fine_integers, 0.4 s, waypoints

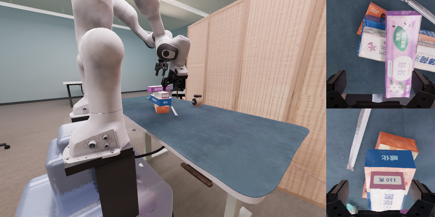R 449 -18 175, 8 49 -87, -99 13 -2, 78. L 487 179 269, -26 -3 -96, 8 -100 1, 80. Camera -71 -750 291, 52 81 -27, 84 -54 0
44905,-1841,17520,-17859,20255,4614,7810,48724,17925,26862,30880,1247,-4150,8015

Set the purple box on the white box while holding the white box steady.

42636,-3305,20113,-17792,20414,4793,7852,48523,18526,26629,31032,875,-4137,7980
